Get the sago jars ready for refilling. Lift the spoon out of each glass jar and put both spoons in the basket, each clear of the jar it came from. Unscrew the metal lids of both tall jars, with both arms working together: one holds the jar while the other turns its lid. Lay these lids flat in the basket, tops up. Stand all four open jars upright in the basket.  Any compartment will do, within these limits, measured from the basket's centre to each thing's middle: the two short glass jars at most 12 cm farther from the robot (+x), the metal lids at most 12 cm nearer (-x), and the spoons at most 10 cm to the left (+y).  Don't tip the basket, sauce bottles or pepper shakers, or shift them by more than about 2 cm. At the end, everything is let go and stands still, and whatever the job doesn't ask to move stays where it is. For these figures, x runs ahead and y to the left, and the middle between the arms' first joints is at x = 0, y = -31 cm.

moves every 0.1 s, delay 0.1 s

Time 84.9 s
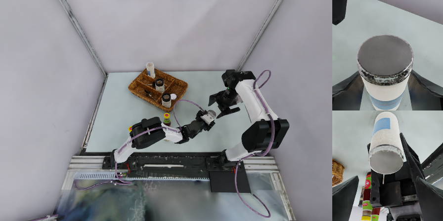C560 R565668348498600499531500405083 L562689342571507570570501428059

R499502498 L500493496500502494490
R499502498 L500493496500502494490
R499502498 L500493497500501494490
L501493498500501495490
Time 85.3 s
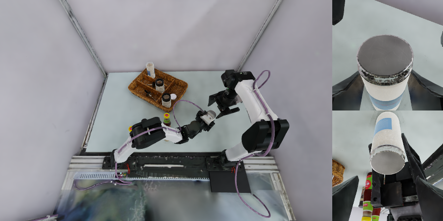C560 R564669348499600500531500405083 L562689341572506569569500427059

L501493499500500496490
L501494499500500497490
L501495500
L501497500
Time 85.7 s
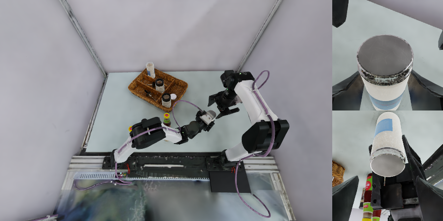C560 R564669348500600500530500405083 L562688341573504568568497427059

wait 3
R499503503501499500500
R498507507503499501500
R498512506503499501500
R498516504502499501500
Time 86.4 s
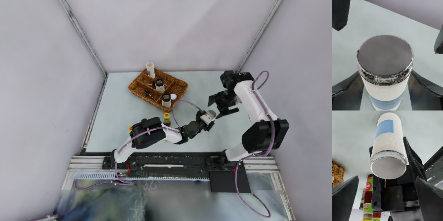C560 R564671349500600500530500405083 L562688341573503568568497427059

R499516503
R499515503
R499510501500499500500
R499506499
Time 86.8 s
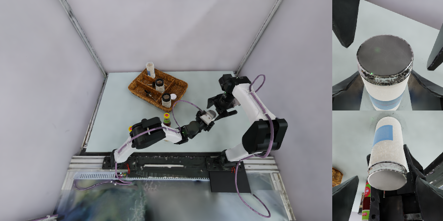C560 R564676348500600500530500405083 L562688341573503568568497427059

R499502499
R499502499
hold
hold
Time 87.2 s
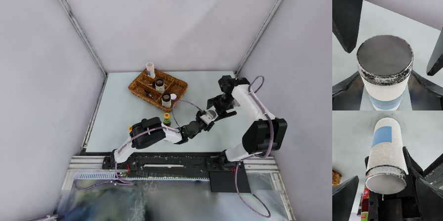C560 R564677348500600499530499405083 L562688341573503568568497427059

hold
hold
R499499500499499500460
R500499500499499500460
R500499500499499500460
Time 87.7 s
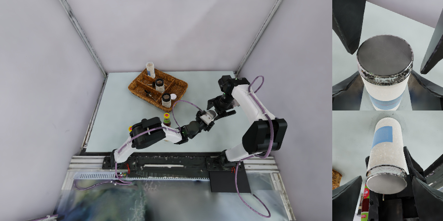C560 R564677348500600500531500405065 L562688341573503568568497427059

R500499500499499500460
R500499500499499500460
R500499500499499500460
R500498502500490500490
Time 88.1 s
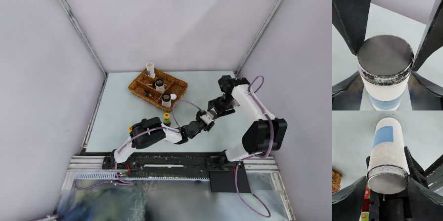C560 R564677348500600500531500405058 L562688341573504568568497427059

R499498505500481500490
R499498504500467500490
R499499503500455500490
R499500502500446500490 L499501498
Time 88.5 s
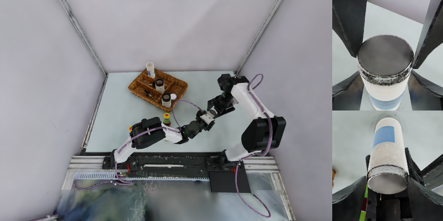C560 R563676349500600500549500413058 L562687341572503569569497428059

R499500501499439500490 L500501498
R499501500499437500490 L500501498
R499501500499436500490
R499501499499437500490
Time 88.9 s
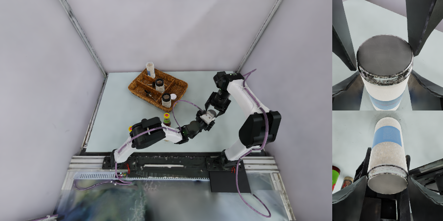C560 R560676350501600500584499446058 L562687341572503569569497428059

R498500499498438500490
R497500499498444500490
R497501500498449501490
R497501499498459501490
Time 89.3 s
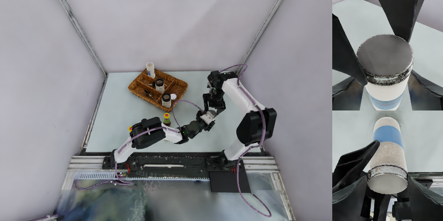C560 R557677349502600500600498506058 L563687341573504568568497427059

R498501498498468501490
R498497497497480501490 L498500501
R499494496497489501490 L498500501
R499488497498495501490 L498500501
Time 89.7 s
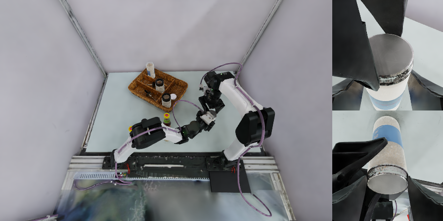C560 R556676348502600500595498530058 L563687341573504568568497427059

R500484498499499502490 L498500501
R500482500500500502490
R500482501501500502490
R503485503
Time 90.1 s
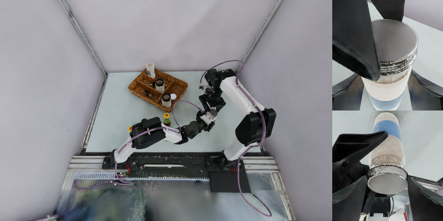C560 R556671347502600501595498532058 L562688340573504568568497427059

R505488505 L499498501
R504493504 L500498501
R503498503
R503501502
